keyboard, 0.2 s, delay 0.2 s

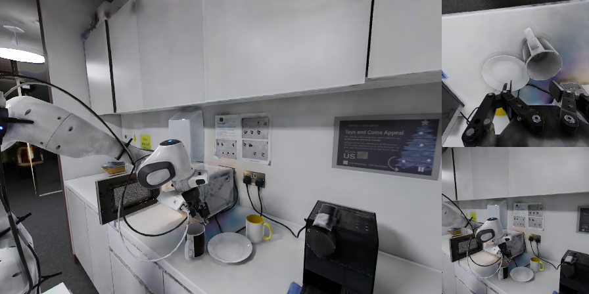R -89 380 680, 24 94 25, -72 0 69, 75. Camera 541, 0 13 99, 100 2 0

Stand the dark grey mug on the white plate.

> f17 x29
